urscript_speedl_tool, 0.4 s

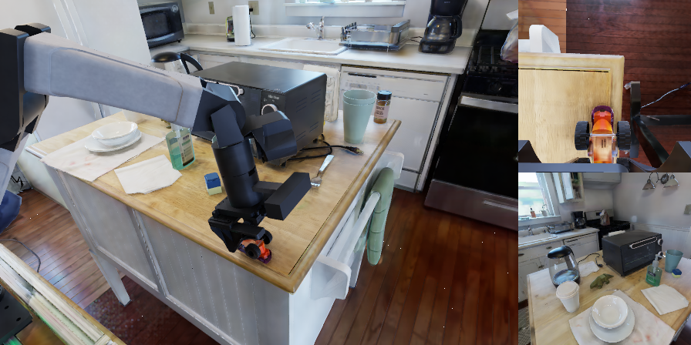R -55 392 388, 18 97 -14, -54 -2 -84, 52. Camera 423, -3 54 84, 100 5 0

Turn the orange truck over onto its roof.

speedl(in_tool([-0.018, -0.040, -0.116, 0.02, -0.02, -0.14]), a=5)
rq_move(89)
